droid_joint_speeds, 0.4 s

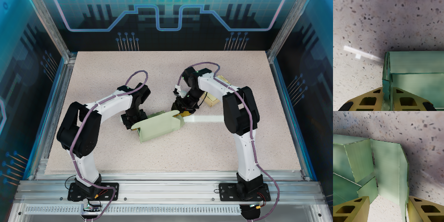R joints 25 128 99 -64 -33 3, 334 -44 45, -28 48 -83, 29 -78 -55, 37. L joints -29 105 71 -57 2 -51, 275 145 38, -4 -1 -100, 37 -93 -1, 7. Camera -167 7 946, 50 0 -86, 0 -100 0

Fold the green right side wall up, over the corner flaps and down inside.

[0.07, 0.08, 0.06, 0.05, 0.04, 0.02, 0.61, 0.00, 0.02, -0.02, 0.04, 0.00, 0.01, 0.77]
